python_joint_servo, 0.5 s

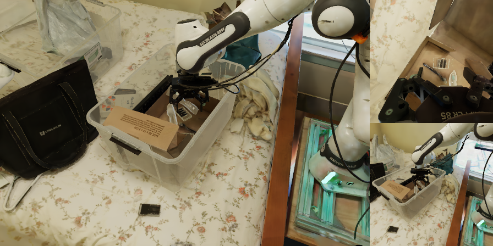R joints -4 23 -1 -116 18 127 49, 557 1 177, -13 25 -96, 91 41 -2, 88. Camera 282 707 994, 25 -60 -76, -93 -38 -1
arm.servo_j([-0.069, 0.402, -0.019, -2.031, 0.308, 2.217, 0.862])
arm.gripper.move(0.088)

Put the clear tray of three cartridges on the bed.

arm.servo_j([-0.091, 0.593, -0.013, -1.940, 0.375, 2.302, 0.876])
arm.gripper.move(0.087)
